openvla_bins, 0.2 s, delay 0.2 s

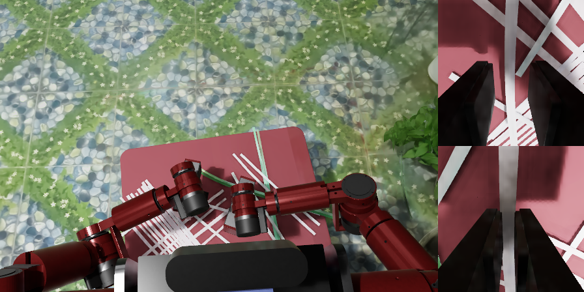R 58 208 1203, 1 37 93, -34 87 -35, 7. L -86 161 1193, 0 38 93, -19 91 -37, 22. Camera 1246, -1 -38 -93

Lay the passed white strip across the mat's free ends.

127 125 119 127 128 128 0 128 128 128 128 128 128 72
